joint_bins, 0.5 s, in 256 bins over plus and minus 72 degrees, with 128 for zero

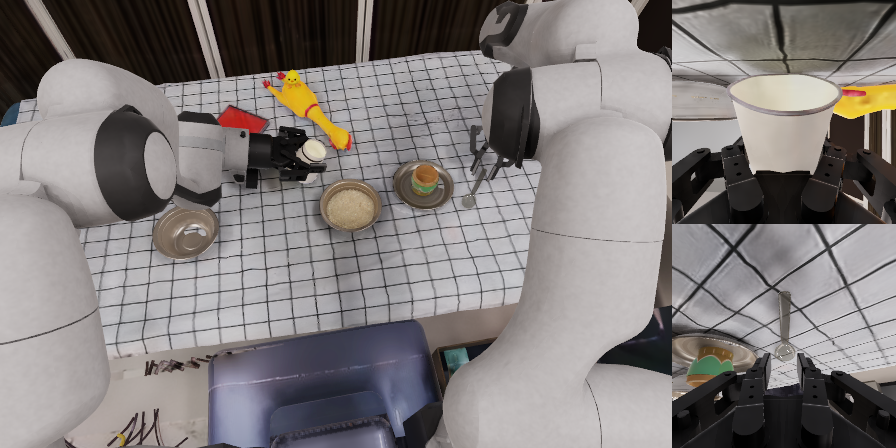R joints -13 52 -16 -78 21 83 -39, 509 -427 53, -54 46 -71, -64 -76 0, 28. L joints -3 51 -6 -95 -82 106 -80, 601 -72 66, -9 -97 -23, 100 -9 0, 55. Camera -7 -3 819, 49 -9 -87, -17 -98 0

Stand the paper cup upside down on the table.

128 116 128 128 125 116 131 227 128 128 128 128 128 128 128 164
